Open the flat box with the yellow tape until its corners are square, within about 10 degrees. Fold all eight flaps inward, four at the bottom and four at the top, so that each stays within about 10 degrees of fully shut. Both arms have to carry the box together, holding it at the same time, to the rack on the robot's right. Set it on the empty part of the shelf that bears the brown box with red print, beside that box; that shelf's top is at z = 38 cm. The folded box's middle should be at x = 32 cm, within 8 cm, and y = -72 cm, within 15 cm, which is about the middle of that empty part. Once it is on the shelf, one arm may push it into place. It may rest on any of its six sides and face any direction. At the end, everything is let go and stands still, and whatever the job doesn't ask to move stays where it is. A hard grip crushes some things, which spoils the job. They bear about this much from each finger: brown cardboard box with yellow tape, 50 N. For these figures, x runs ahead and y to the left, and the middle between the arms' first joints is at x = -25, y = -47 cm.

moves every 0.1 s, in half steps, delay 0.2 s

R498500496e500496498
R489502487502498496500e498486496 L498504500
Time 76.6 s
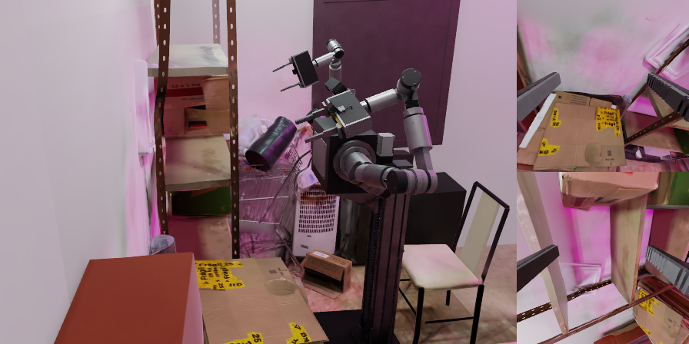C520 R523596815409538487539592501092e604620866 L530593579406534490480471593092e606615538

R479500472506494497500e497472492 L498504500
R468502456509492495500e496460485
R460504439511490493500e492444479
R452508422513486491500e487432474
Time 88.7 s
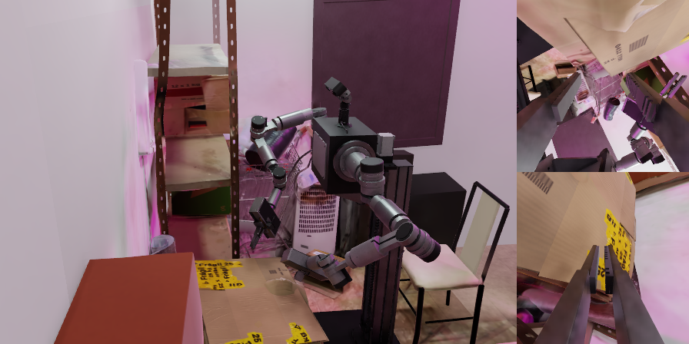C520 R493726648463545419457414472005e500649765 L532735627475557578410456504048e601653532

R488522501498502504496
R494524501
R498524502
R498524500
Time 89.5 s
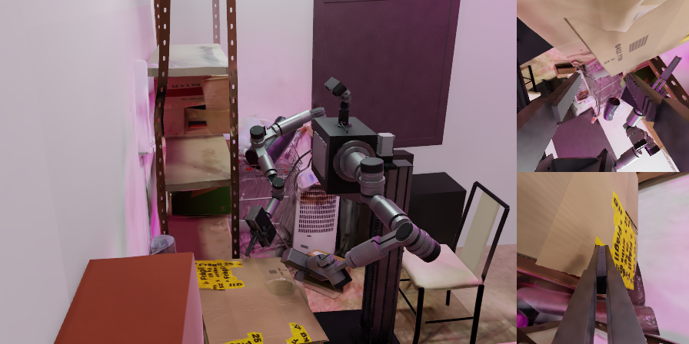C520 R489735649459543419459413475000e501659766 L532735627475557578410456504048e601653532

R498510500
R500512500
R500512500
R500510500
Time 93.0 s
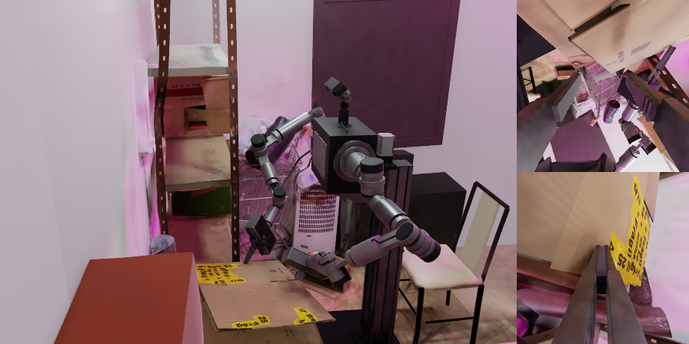C520 R488742648457541419460411477000e503668765 L532736628473563573410457504048e601653532

L500506504492500501500
L500508502
L498510500498498500500
L498508500
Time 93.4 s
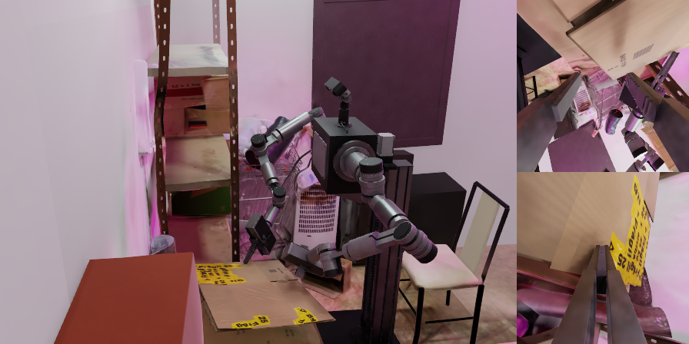C520 R488742648457541419460411477000e503668765 L531737629472567569410457505048e599653532

L500506500498500500500
L500506500
L498506500498500502500
L498506500
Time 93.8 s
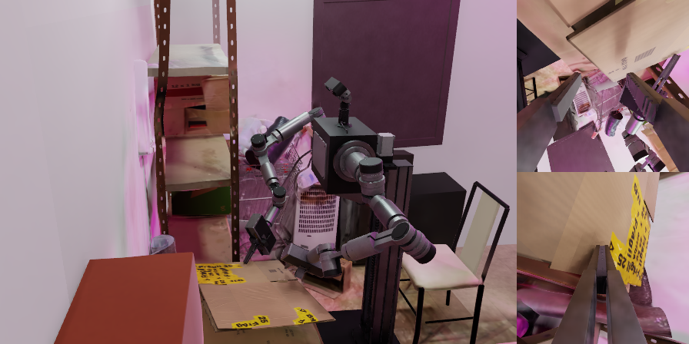C520 R488742648457541419460411477000e503668765 L531738629472567569410457505048e598653532

L500506500498500500500
L500506500
L500506500498500500500
L500506500
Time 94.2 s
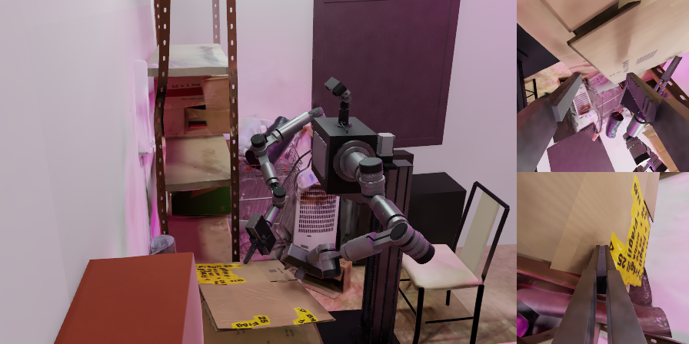C520 R488742648457541419460411477000e503668765 L531739629472568568410457506048e597653532

L498506500498498500500
L498506500
L500506500
L500504500
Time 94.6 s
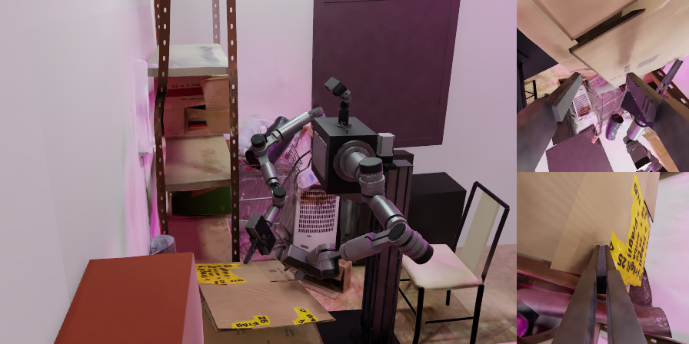C520 R488742648457541419460411477000e503668765 L531741629472569567410458505048e596653532

hold
hold
hold
hold
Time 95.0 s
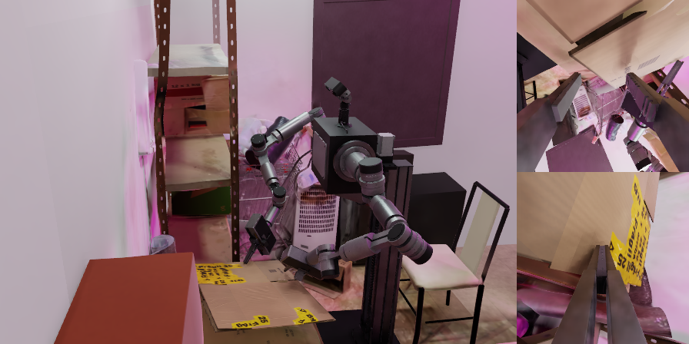C520 R488742648457541419460411477000e503668765 L531741629471569567410457505048e596653532

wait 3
R500504502
hold
L498498500
L494494499
L484494496
L477496493
L477496493
L486486499
L496476504
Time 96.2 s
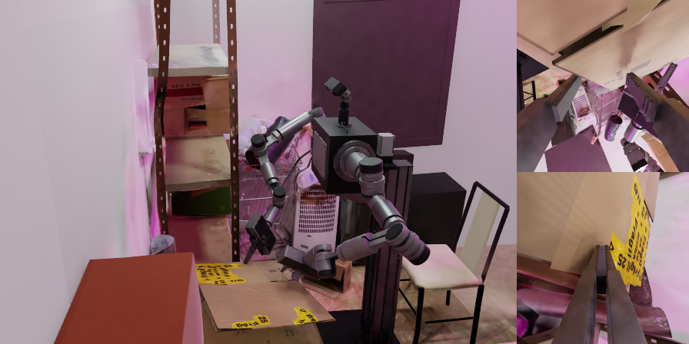C520 R488742648457541419460411477000e503668765 L527741628472569567409458505048e594653532

L496476504
L492476501500498500500
L490472501502498498500
L490470499502498496500
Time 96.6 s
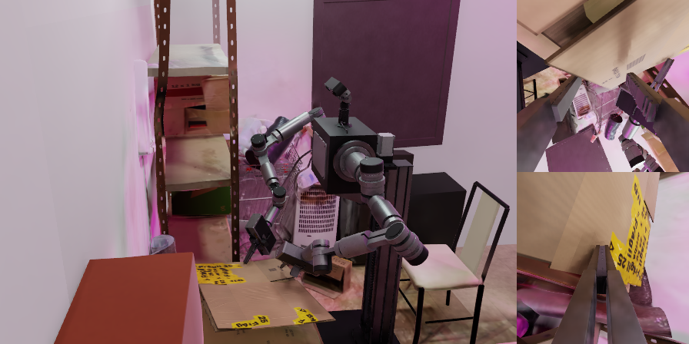C520 R488742648457541419460411477000e503668765 L527735629473569567409460505048e595653532

L490472499504496496500
L488472501504496498500
L490476501
L486478499504496496500
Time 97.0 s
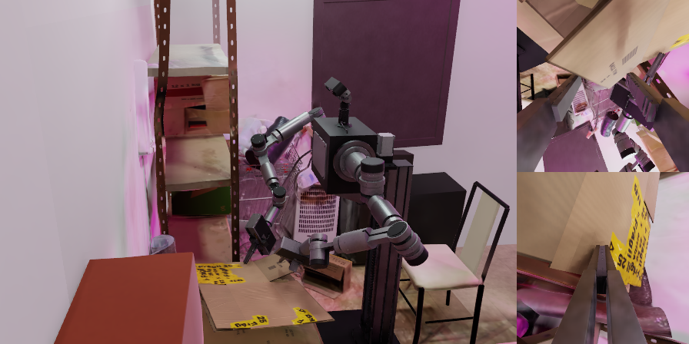C520 R488742648457541419460411477000e503668765 L525730630474568568407462502048e596652532

L482476496507494495500
L480476496505494494500
L480476496504494496500
L480476496506494497500
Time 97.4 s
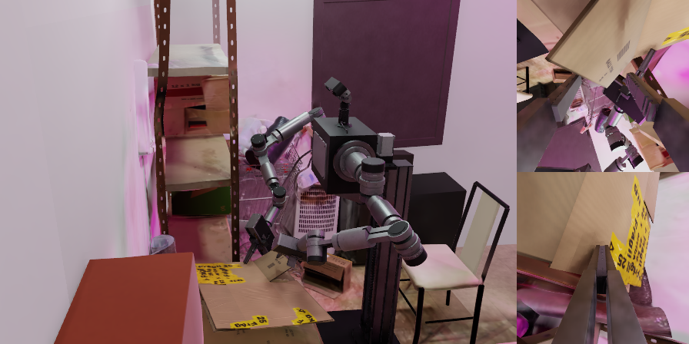C520 R488742648457541419460411477000e503668765 L522725629474566570406467496048e596652532

L480476496507494495500
L484484498504496496500
L482486496504496496500
L481486494507494495500
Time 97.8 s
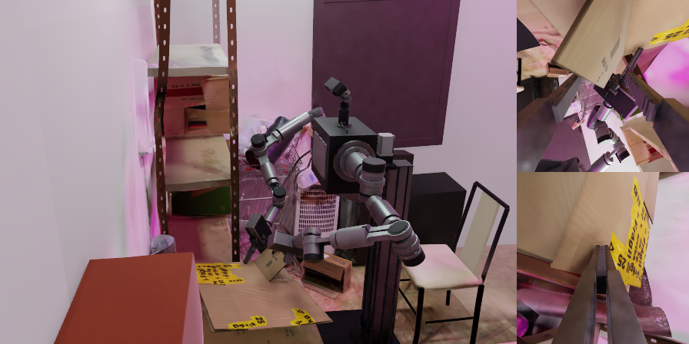C520 R488742648457540419460411477000e503668765 L518721628473564571405470491048e595651532

L477484493507494495500
L484490496504496496500
L484490496504496496500
L479486494507494495500
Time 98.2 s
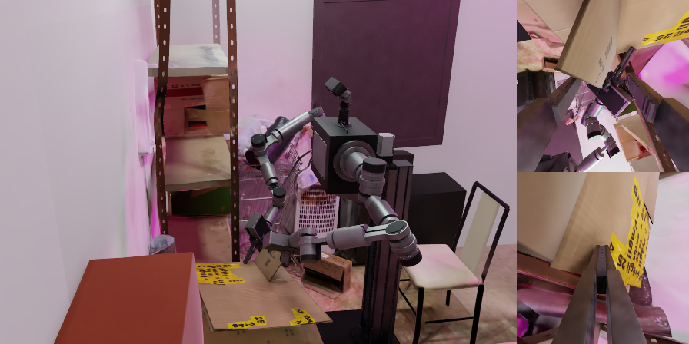C520 R487742648457541419459412477000e503668765 L515718627473563573404474486048e593651532

L473482493507492493500
L482488496505496494500
L490504495504498498492
L494514495504496496492
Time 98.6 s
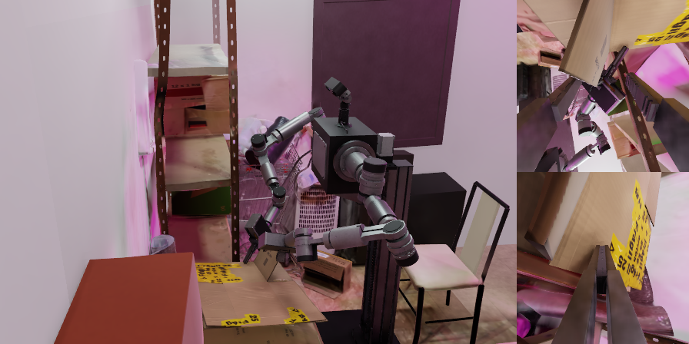C520 R487742648457541419459412478000e503668765 L511716626472561574404478482048e592651532

L494516495505494494495
L496514496504496496500
L498514496
L498512496502498496500
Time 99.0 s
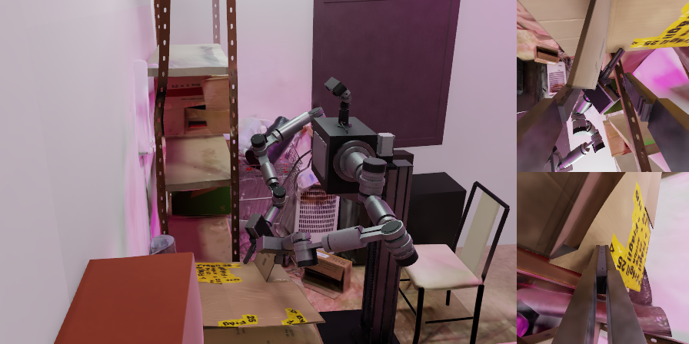C520 R487742648457541419460411477000e503668765 L510719625471559575404480478041e591651532

L498510498
L498508498502498498492
L498508498502498498492
L498508498502498498495
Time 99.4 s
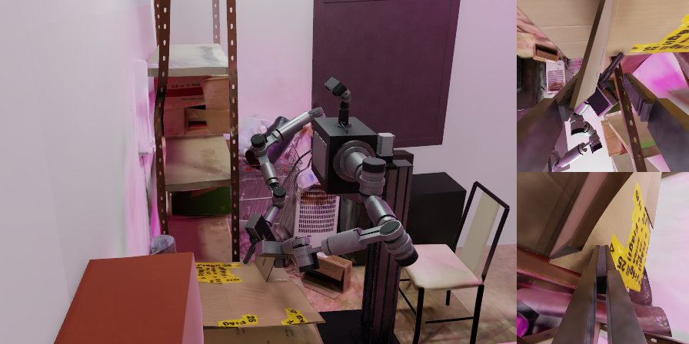C520 R487742648457541419460411477000e503668765 L509721624471558576404482477038e590652532

L498508498502498498500
L498506498
L498506498502498498500
L498506498
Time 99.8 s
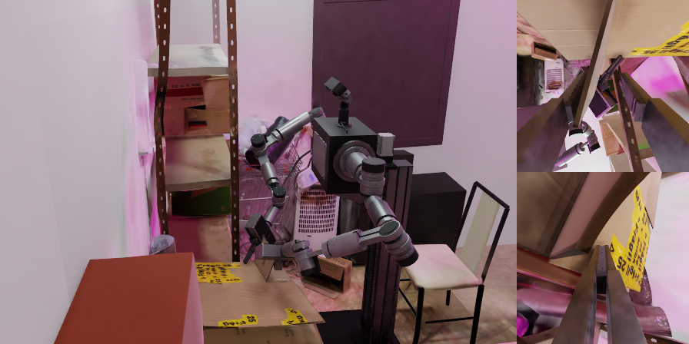C520 R487742648457541419460411477000e503668765 L509722624471558576404484476034e590652532

L498504500502498498500
L498504500
L500506498
L500506498500500498500
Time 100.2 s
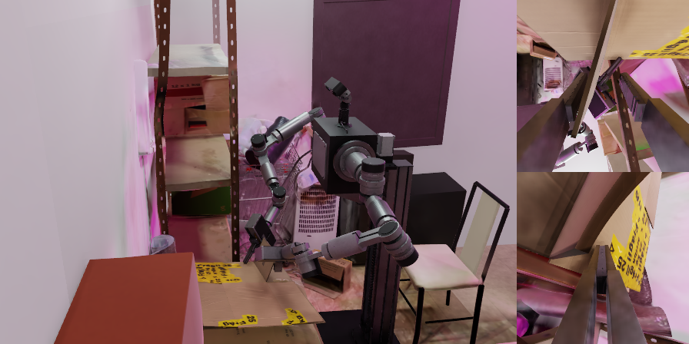C520 R487742648457541419460411477000e503668765 L508723623470557577405485474034e589652532

L498504498502498496500
L498504498
L500506500
L498506500
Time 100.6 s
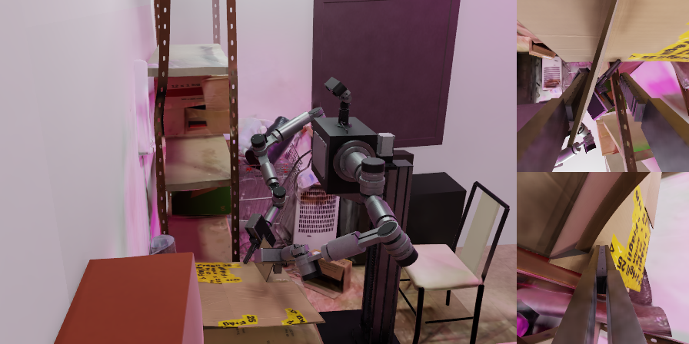C520 R487742648457541419460411477000e503668765 L508725623470557577405486473034e589652532

L498504500502498498500
L500500500502498498467
L500500500500500500467
L500500500500502500477
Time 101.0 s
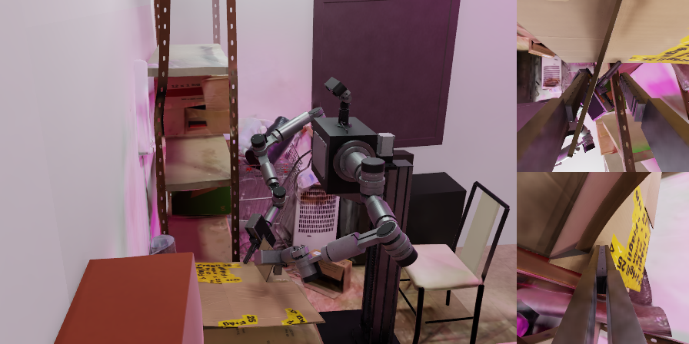C520 R487742648457541419460411477000e503668765 L508725623470556577405487472017e588652532

L500500500500500500490
hold
hold
hold
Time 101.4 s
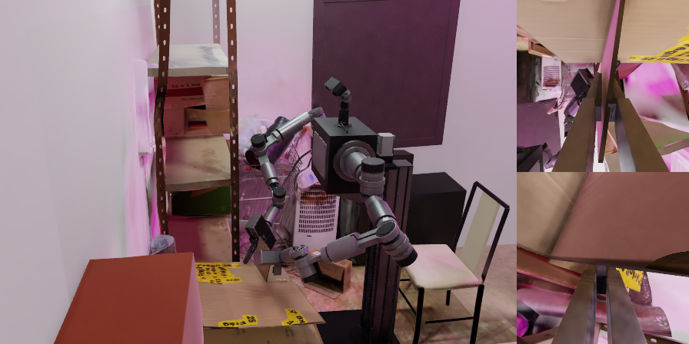C520 R487742648457541419460411477000e503668765 L508725623470556577405487472004e588652532

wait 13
R501496510
R502490520
R497486526
R497486526
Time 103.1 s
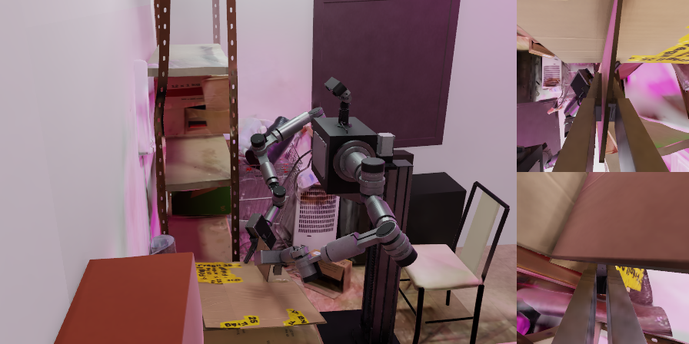C520 R488741650458541419459412476000e502666767 L508726623471556577405487473003e588652532

R495484524
R497484524
R496490516
R500490516500502498500
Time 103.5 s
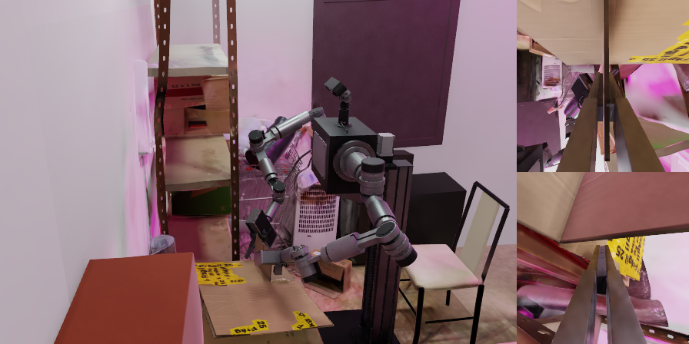C520 R488739655458542419459412476000e500664771 L508725623471556578405488473003e588652532

R504488521499502494500
R501486524499500494500
R501484524499500494500
R502486520
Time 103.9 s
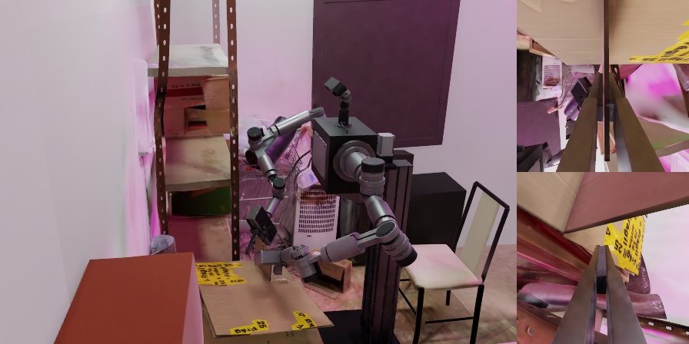C520 R489737660459543420456413477000e498661774 L508725623471556578405488473003e588652532

R504490517497502492500 L502488504492500497499
R508490515495502487500 L503480510486500497499
R508490515496502485500 L501476510482502498499
R508490515494502485500 L501474512482502496499
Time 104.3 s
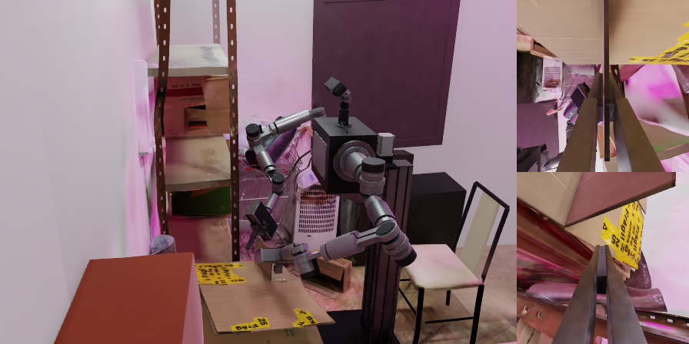C520 R490734664460544419450416479000e496659779 L509724624472561574404489473003e587651532

R507492513495502489500 L499480508486502499499
R507494511497500490500 L505482507486504499499
R511492511496500485500 L509480507484506496499
R510490515494502485500 L509476509484506496499
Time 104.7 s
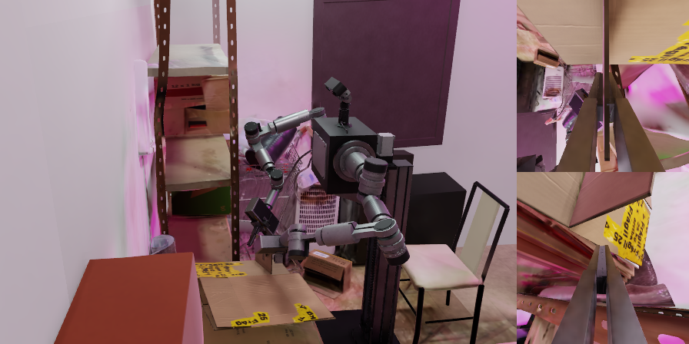C520 R492732666464544418442420482000e495658784 L509720626474569567404489474003e584649532

R510492515496502485500 L511476509484506496499
R507494511497502490500 L507484507488504499499
R507494511495502489500 L512486505486506499499
R511492513494502485500 L515482508484508496499
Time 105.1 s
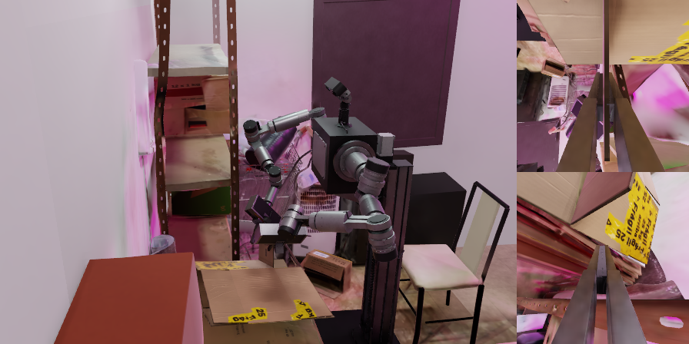C520 R494730669468545417434426486000e495658789 L511714628478577560403489478003e578645533

R511492513496502483500 L517480510484508496499
R511490513496502483500 L517480508484508496499
R507492511497500490500 L512486505488506499499
R507494511495500489500 L509486509488506499499
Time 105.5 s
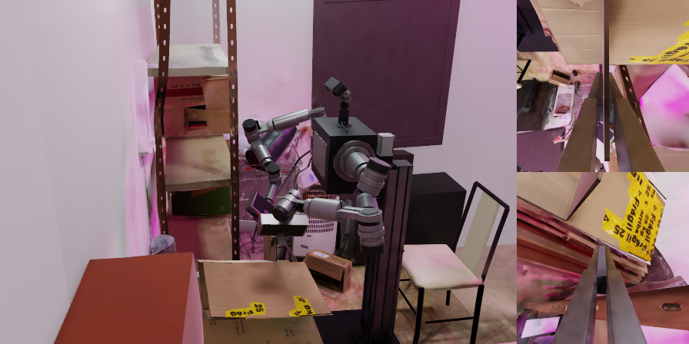C520 R497729671472545415426434489000e494658794 L515711629484584552402490485003e571640534

R511492513494502485500 L515484512484506498499
R510492515496502485500 L517482514482508498499
R511490513496502485500 L517482512482508498499
R507494509497502490500 L509488507488504499499
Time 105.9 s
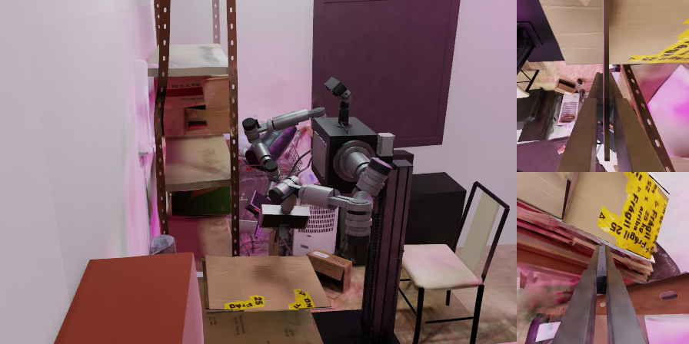C520 R499727674475545414420440492000e495658798 L517708632487589544401490489003e565634537

R507494511495502489500 L507490513488504499499
R511492513494502485500 L510490519484504498499
R512490515496502483500 L510486521482504500499
R512490515496502483500 L510486519480504500499
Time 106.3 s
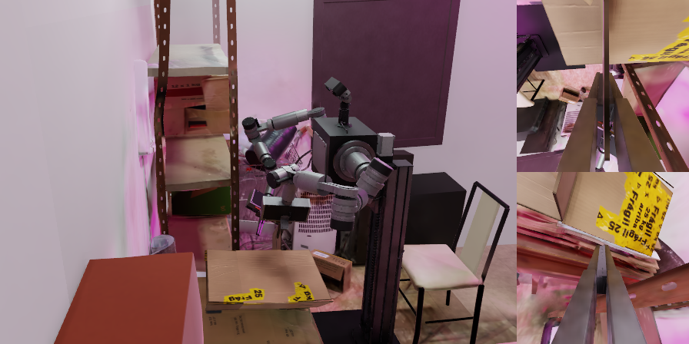C520 R501726676478543413415448495000e495658803 L519706635489593535401491493003e556625543

R505494509497500490500 L507492513488502501499
R505494509497502492500 L502494514490500501499
R511492511495502487500 L502494522484500498499
R513492513494502483500 L501492526482500498499
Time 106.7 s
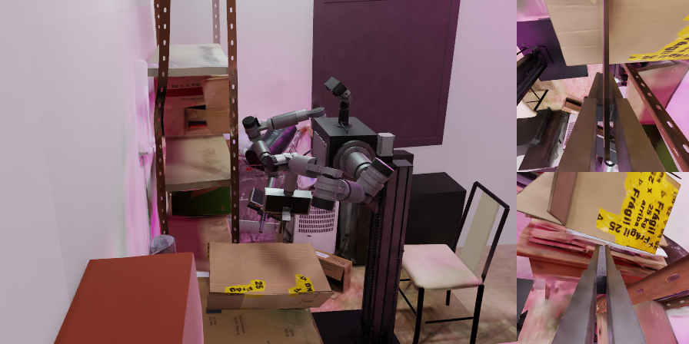C520 R503724678482543411410456497000e495658808 L521704638489596525401490495003e546615553

R512490515494502483500 L501492524482500500499
R507494511495500489500 L500494516486500501499
R507494511497500490500 L500496518486500499499
R511492513496502485500 L499496524484500498499
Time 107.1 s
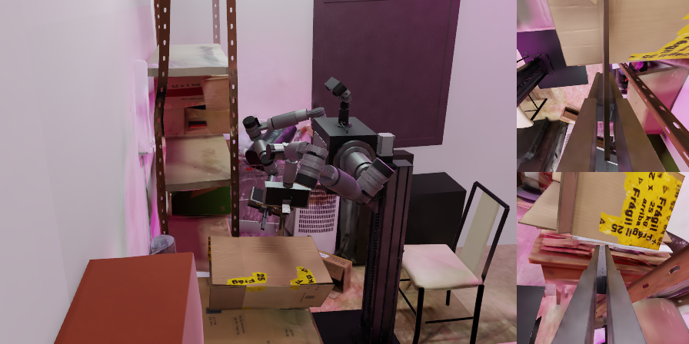C520 R506722681486541410406466499000e497659813 L521702643490599513401490497003e538605567

R511490513494502485500 L499496526482500500499
R511492513496502485500 L499496526482500500499
R509494509497502490500 L500498518486500501499
R509494511495502489500 L502500518486498499499
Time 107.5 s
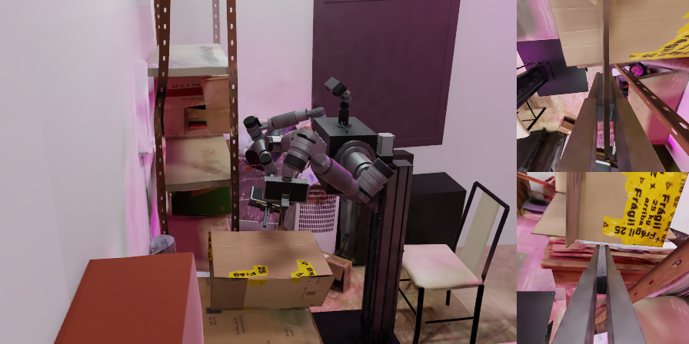C520 R508720684489539409403476502000e498661817 L521701649491600501401491497003e533599582

R511492513496502485500 L499500524484498498499
R510492515496502483500 L499500526482500500499
R511490513494502485500 L499500526482498500499
R507494511495502489500 L500500518488498499499
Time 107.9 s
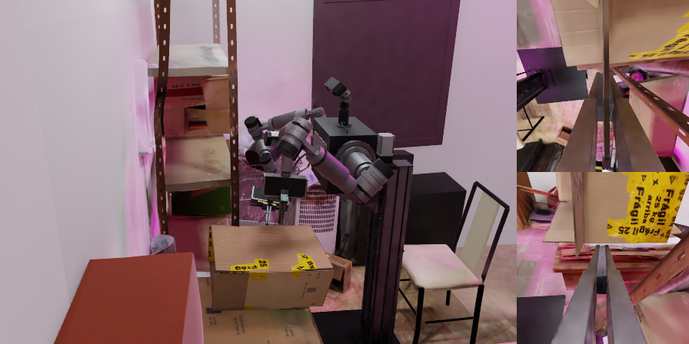C520 R510718686491537407401486504000e500662821 L521701654491599488401491496003e530595598

R504498504 L500502516488500499499
L500504518486500501499
L502504520486498501499
L500502518488498499499
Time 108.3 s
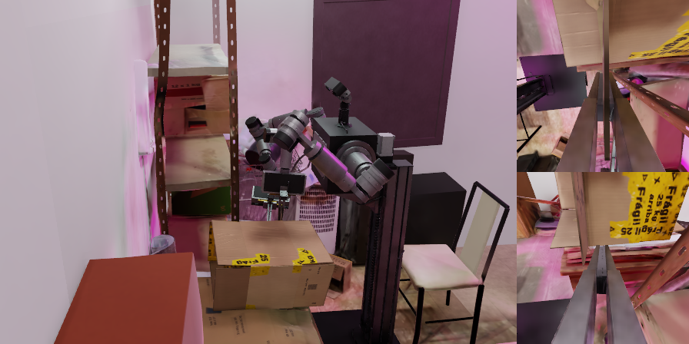C520 R511718687492536407401490504000e501663824 L521702659491597479400491497003e530594612

L500502516488500499499
L501502514488500499499
L501502510492498499499
L499504508494498499499
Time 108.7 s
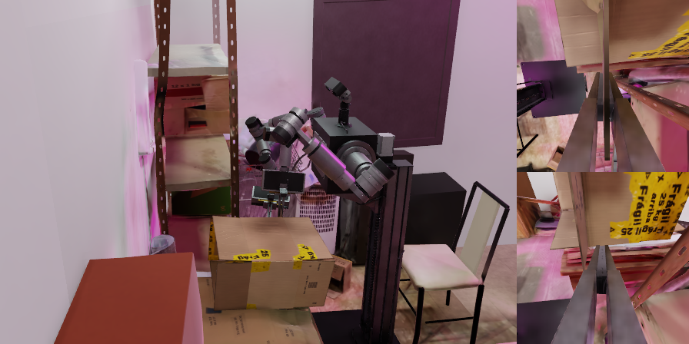C520 R511718687492536407401490505000e501663824 L521702662492596471400491497003e530595622

L499504508492500499499
L501502508492500501499
L501502508494500501499
L499502508494500499499
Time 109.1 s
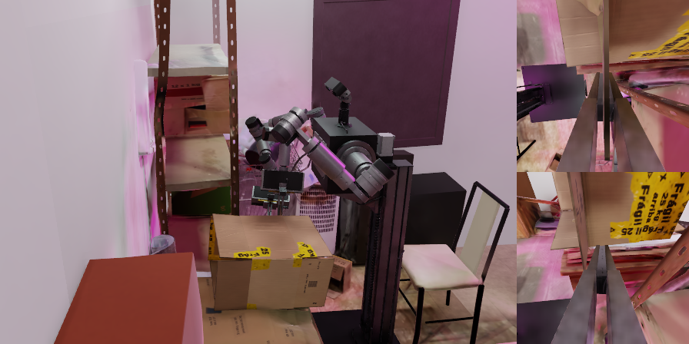C520 R511718687492536407401490505000e501663824 L521703664492594467400491497003e530596627

L499502506
L501502506496498500499
L500502504494498499499
L500502504
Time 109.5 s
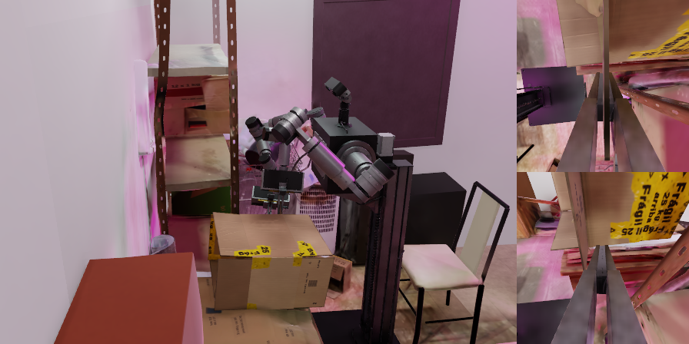C520 R511718687492536407401490505000e501663824 L520703665492593464401491497003e531597632

L500502504496500500499
L502502504
L502502504496500500499
L500502504
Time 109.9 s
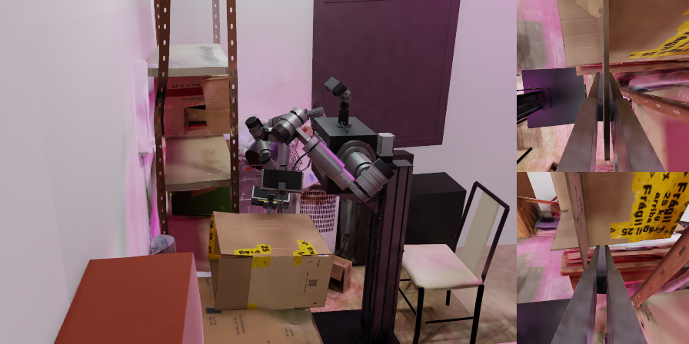C520 R511718687492536407401490505000e501663824 L520703666493592462400491496003e531598635

L500502504496500500499
L500500504494500499499
L501500506
L502502504496498502499
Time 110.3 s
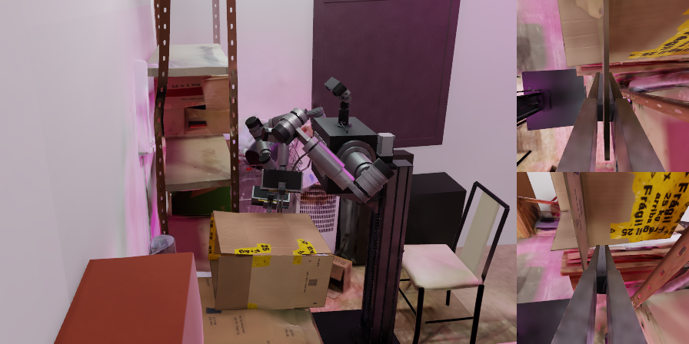C520 R511718687492536407401490505000e501663824 L520704668493591459400491497003e531599639

L500502502
hold
hold
hold
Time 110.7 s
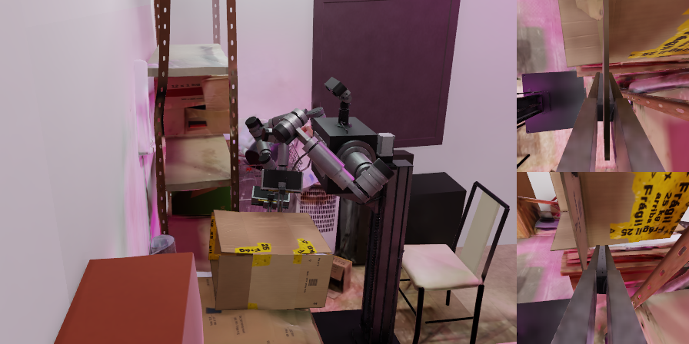C520 R511718687492536407401490505000e501663824 L520704668493590457400491497003e532600641

hold
L500500500500500500526
L500500500500500500526
L500500500500500500518
L500500500500500500505
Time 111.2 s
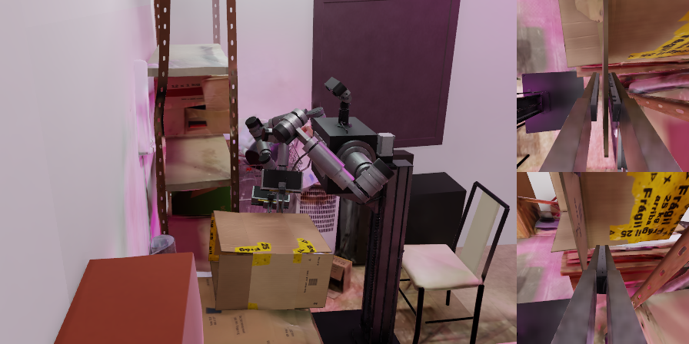C520 R511718687492536407401490505000e501663824 L520704668493590457401491496025e532600641

hold
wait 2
L498488502
L498476502
L498472502
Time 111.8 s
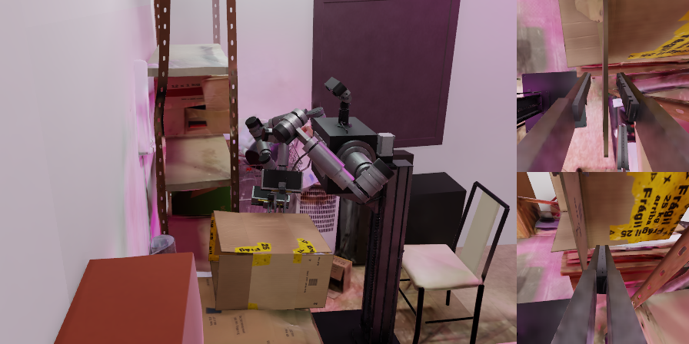C520 R511718687492536407401490505000e501663824 L520703668493590457401490496028e532600641

L498472502
L496472502
L496472502
L498474504
